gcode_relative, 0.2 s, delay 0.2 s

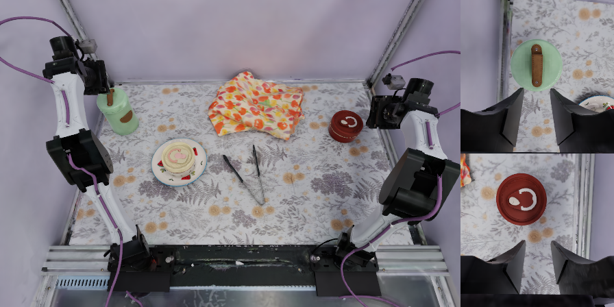R 410 -448 166, 68 1 -73, 0 -100 -1, 39. L 499 463 236, 67 5 -74, 8 -100 1, 39. Camera -176 19 937, 52 2 -86, 0 -100 -2

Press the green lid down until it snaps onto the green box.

T1 G91 G1 X0.0 Y0.0 Z0.0 A0.0 B0.0 C0.0 S40.0
T2 G91 G1 X5.9 Y1.3 Z-7.9 A0.2 B0.5 C0.5 S39.7
